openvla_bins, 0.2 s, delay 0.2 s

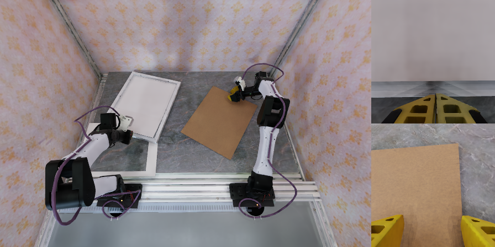R 279 -181 1049, -77 3 63, 46 -67 58, 50. L -298 59 893, 15 2 99, 96 26 -15, 0. Camera 852, 0 -49 -87

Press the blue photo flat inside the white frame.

128 128 128 128 128 128 138 128 126 130 129 128 128 0
